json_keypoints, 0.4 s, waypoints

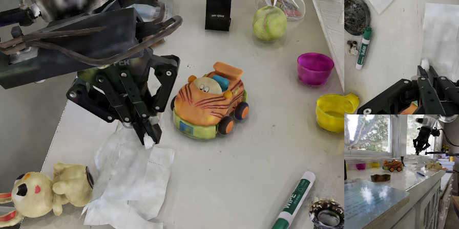R 413 -160 109, 33 -13 -93, -86 36 -35, 9. Camera 333 -595 487, 19 76 -62, 97 -24 0
{"arm": {"points": [373.4, -145.0, 221.5, 425.5, -165.7, 114.4, 400.8, -155.3, 104.2]}}

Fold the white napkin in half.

{"arm": {"points": [423.7, -165.7, 182.9, 448.1, -175.9, 65.4, 429.5, -167.9, 62.6]}}
